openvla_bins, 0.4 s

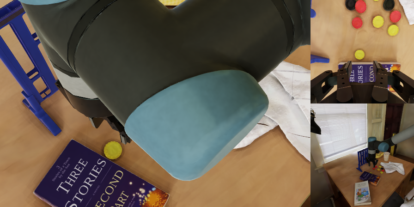R -63 33 456, -1 45 89, 87 45 -21, 42. Camera 536, 1 -45 -89

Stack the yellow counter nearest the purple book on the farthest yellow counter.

119 132 143 129 131 132 126
